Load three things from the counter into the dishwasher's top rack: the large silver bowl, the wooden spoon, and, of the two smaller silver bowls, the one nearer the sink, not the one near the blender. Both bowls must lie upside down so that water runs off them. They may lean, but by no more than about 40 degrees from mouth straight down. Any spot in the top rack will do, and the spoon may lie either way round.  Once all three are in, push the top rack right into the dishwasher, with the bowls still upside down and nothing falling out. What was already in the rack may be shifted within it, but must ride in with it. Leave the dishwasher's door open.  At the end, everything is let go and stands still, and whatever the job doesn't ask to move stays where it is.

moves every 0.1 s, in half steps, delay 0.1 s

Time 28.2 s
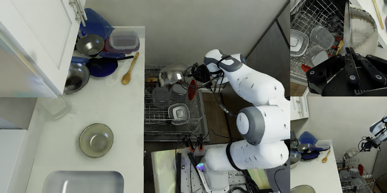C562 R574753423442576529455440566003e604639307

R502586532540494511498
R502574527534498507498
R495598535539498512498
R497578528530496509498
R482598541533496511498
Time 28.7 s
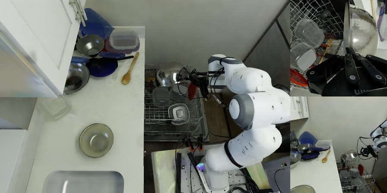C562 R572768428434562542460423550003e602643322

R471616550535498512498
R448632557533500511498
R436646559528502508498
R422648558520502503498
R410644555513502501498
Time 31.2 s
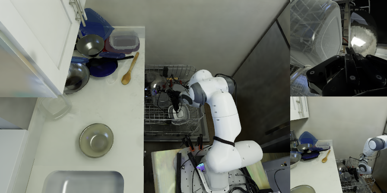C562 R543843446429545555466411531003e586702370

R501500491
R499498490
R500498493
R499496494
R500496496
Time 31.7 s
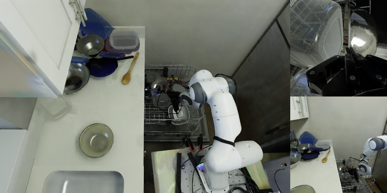C562 R543843445430545555467411531003e587702370

R501496498
R501496498
R501496498
R501496498
R501496498
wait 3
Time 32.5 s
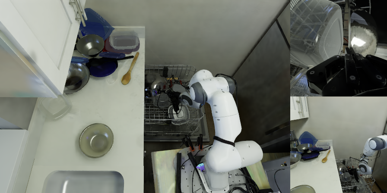C562 R544843445430546555467411531003e587702370

hold
hold
hold
hold
R498502499500500500515
R498502499500500500515
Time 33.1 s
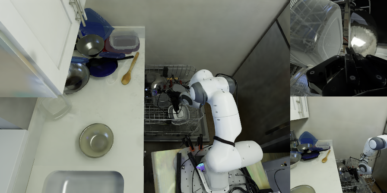C562 R544842445430546555466411531005e587701370

R498502499500500500512
hold
R501504498
R501504498
R501504498
R501504498
R501504498
R500504500
hold
R507500497
R510496495
R524482484
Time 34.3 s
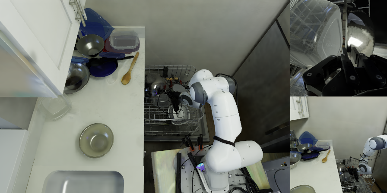C562 R543842444430546555466411531017e587700369

R538468476
R552430473
R562394472
R565360470501496503500
R563338466498494503500
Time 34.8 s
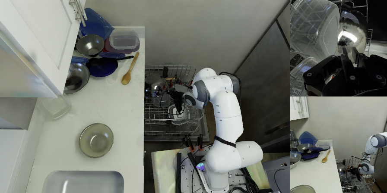C562 R551834442431547556465412531017e590691366

R551324459491490506507
R538316450484486507507
R518312440475478506513
R506312436469472504508
R494312438465470500513
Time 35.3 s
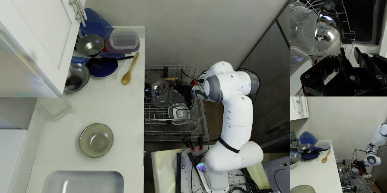C562 R557807437425547546465412533029e595669356

R484316441464468494507
R473322448464468485509
R460328454467468477500
R442340464472468466500
R430348473477468458500
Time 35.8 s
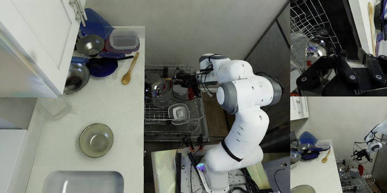C562 R550770427421559514450423539044e598649333

R413364493485472451500
R400380509491476445500
R384404525499480441500
R372424536505484438500
R359446550513490437500
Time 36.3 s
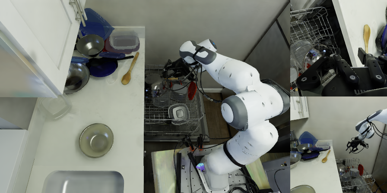C562 R530746424444582497420447529044e594643321

R350462561518494436500
R345486574525500436500
R341506583530504436500
R339534591539512440500
R339554594547518442500
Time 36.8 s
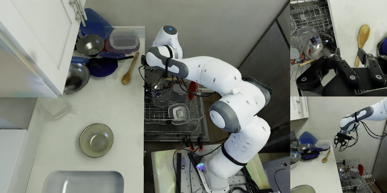C562 R502739428480597510404478518044e580649324

R355568591550522449500
R368570588552524454500
R402558579543522465500
R431542570535518474500
R466520559523514481500
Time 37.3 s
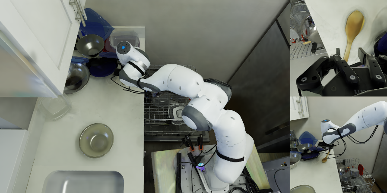C562 R478750435505593536403496524044e561662330

R490502550515510488500
R502494539510508492500
R507492530507508493500
R507496523507508493500
R505502519505506491500
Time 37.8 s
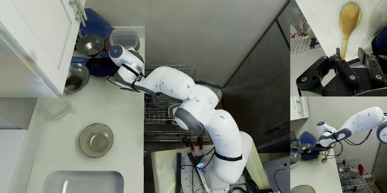C562 R476750439508591540403498526044e556667331

R501504517506504494500
R497504512504504498500
R498502508
hold
hold
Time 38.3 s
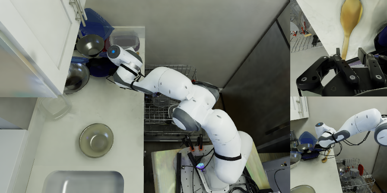C562 R476751442512590542404500528044e554669332

R501496498
R502498497
R502500497
R503500495
R503500495
R503500495
R503500495
R503500495
R503508499
R504518505
R505542519
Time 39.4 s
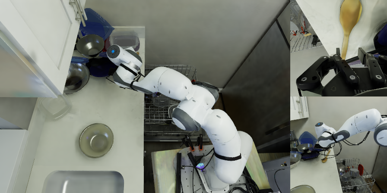C562 R476751442512590542404500529044e554670333

R502566534500502500500
R500592554
R493610569501504503500
R488610577
R483604577501504506500
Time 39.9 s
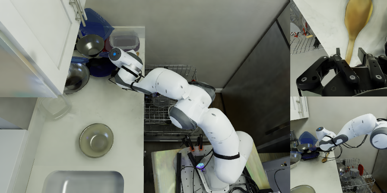C562 R480765447516590541405503531044e551677337

R480584563503502507500
R478566552502500508500
R476542539502500508500
R477526530501500510500
R479514522501498510500
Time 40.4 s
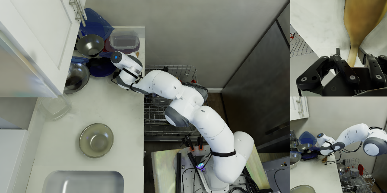C562 R480776454518589541405504532044e549687342

R482512517499498509500
R483512516499498509500
R483512516499498509500
R484512514499498509500
R484512514499498509500
R487510513499498506500
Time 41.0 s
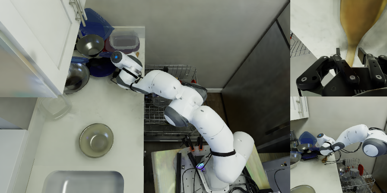C562 R479777455516590542405502532044e548689343

R492506509
R492502505
R494500501
R497498498
R499498497
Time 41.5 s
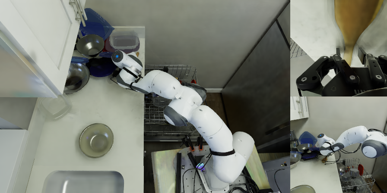C562 R478778457514590542405500532044e548691344

R502498497
R502500497
R504500498
R504500498
R504500498
R502500497
R502500497
R502500497500502500460
R504500498500502500460
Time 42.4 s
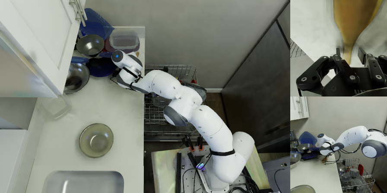C562 R477778457513590541405500531040e548691344

R504500498500502500460
R504500498500502500470
R504500498500502500471
R504500498500502500471
R504500498500502500471
R504500498
R504500498
R504500498
R504500498
R502498492
